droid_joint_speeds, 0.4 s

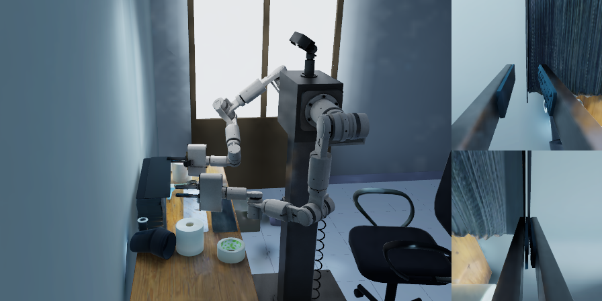R joints -37 87 -21 -74 -31 96 28, 587 -267 164, 99 -17 1, 0 1 100, 1. L joints -89 -96 147 -74 105 47 -15, 544 89 163, 98 -22 0, 0 0 -100, 27. Camera 523 1713 928, -10 -93 -34, -99 11 0

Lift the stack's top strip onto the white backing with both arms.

[0.00, 0.00, 0.00, 0.00, 0.00, 0.00, 0.00, 1.00, -0.10, -0.03, -0.04, 0.14, 0.01, -0.03, -0.09, 0.70]
